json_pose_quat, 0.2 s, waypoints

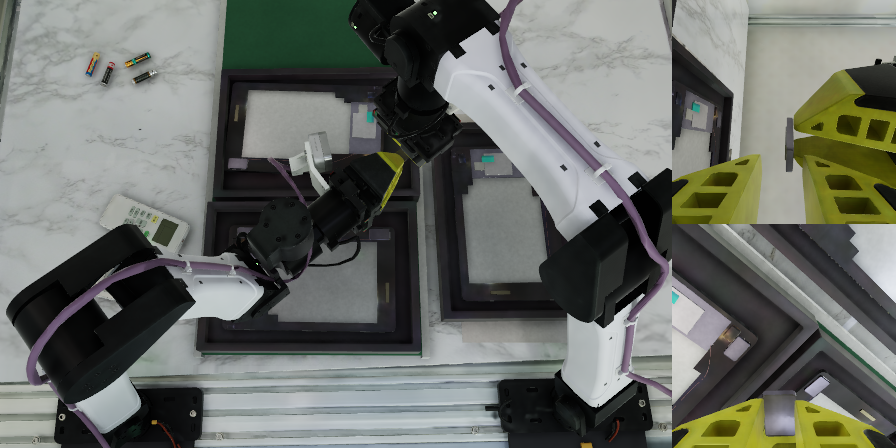R 320 -86 165, 0 1 -100, -78 -63 0, 15. L 300 -68 151, 63 -77 -2, 1 -2 100, 20. Camera -1 -2 856, 30 2 -95, -2 -100 -3
{"right": {"position": [0.320, -0.086, 0.165], "rotation": [0.003, -0.902, 0.431, 0.001], "gripper": 0.015}, "left": {"position": [0.300, -0.068, 0.151], "rotation": [0.658, 0.674, 0.238, 0.237], "gripper": 0.020}}

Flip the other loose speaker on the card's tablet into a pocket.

{"right": {"position": [0.324, -0.127, 0.158], "rotation": [-0.004, -0.918, 0.395, -0.019], "gripper": 0.009}, "left": {"position": [0.284, -0.048, 0.154], "rotation": [0.656, 0.676, 0.238, 0.236]}}
